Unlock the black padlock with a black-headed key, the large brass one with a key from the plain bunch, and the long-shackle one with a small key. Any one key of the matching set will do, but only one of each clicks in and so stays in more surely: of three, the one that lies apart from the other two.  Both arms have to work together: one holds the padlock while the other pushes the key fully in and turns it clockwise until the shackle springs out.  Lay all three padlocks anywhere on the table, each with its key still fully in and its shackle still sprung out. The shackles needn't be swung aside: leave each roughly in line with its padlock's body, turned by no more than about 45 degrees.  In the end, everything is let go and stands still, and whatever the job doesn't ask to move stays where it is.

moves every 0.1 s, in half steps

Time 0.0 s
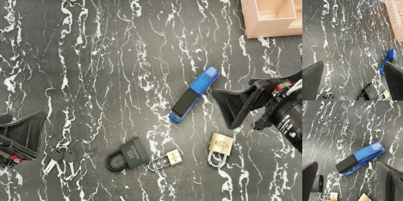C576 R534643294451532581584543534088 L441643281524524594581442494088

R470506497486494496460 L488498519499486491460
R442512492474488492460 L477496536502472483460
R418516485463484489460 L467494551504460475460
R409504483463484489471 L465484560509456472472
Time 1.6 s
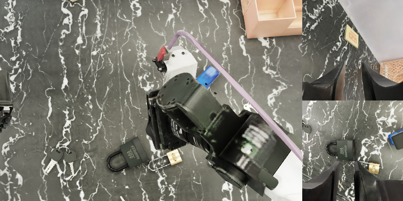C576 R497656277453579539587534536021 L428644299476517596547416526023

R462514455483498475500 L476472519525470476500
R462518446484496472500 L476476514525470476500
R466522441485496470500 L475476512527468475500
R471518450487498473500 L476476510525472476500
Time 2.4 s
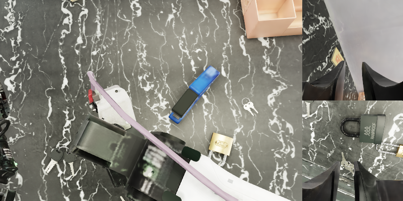C576 R482665258471593521588517544021 L422642302453508588522405520023

R492530438495496468500 L476482498527472475500
R494530441498496469500 L480486498526474478500
R497520460500500477500 L485488497520480483500
R504522475503502485500 L488488495519482484500
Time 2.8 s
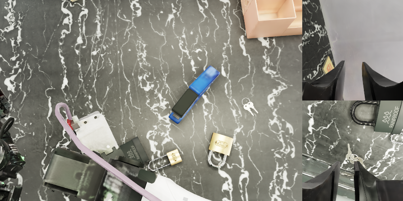C576 R480670248482597517587508549021 L419642303444505583511402513023

R510520490504504491500 L489488493518486487500
R507524496504504495500 L492492493516486488500
R509532495504504495500 L493496495513488490500
R507532496504504495500 L495496496511490491500
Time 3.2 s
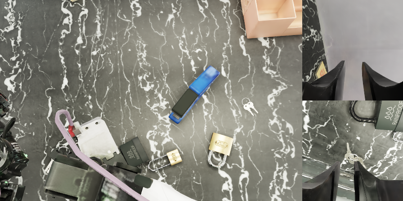C576 R481673247484597517587506548021 L418641302439503579506400508023

R500526496505504497500 L496496498509492492500
R497522495506502499500 L498496497509494492500
R498524497506502499500 L499498498508494493500
R502528496505502497500 L499498498508494493500
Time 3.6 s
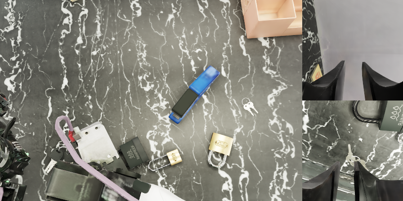C576 R480676246483597517587506549021 L417641302436502577503400504023

R502524499505504497500 L502500499506496494500
R501518502505504497500
R502514503505504497500 L504498500
R504512502502504496500 L504498500
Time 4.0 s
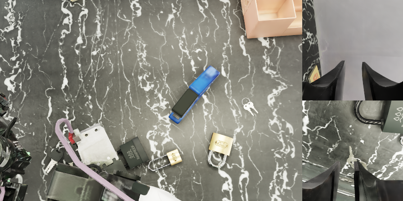C576 R480677245483597518587507549021 L417641301435502576501400503023

R506512503502504496500 L504500500
R506510503502504496500
R506510503502504496500
R505508501502504496500
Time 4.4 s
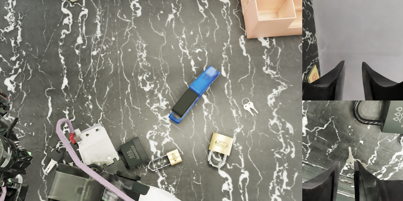C576 R480678246483597518587506548021 L417640302435501576500400502023

R505506501
R503504501
hold
hold
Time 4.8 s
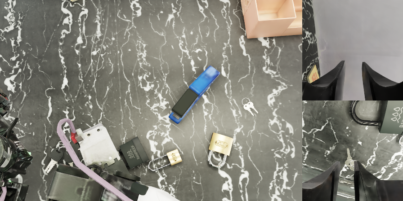C576 R480678246484597519588505547021 L417640302435501576500400502023

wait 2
R501504497499496498500
R501510497500494496500
R501512497500492496500
R501516495499490494500
